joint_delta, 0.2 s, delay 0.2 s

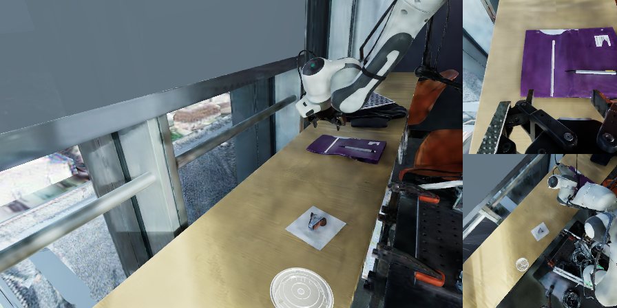R joints -32 56 4 -81 -65 141 -70, 642 -444 135, 2 -62 -79, -100 -2 -1, 88. Camera 331 581 505, 57 -71 -41, -80 -60 -9

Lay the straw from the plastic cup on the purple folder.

R502482499476497495512499
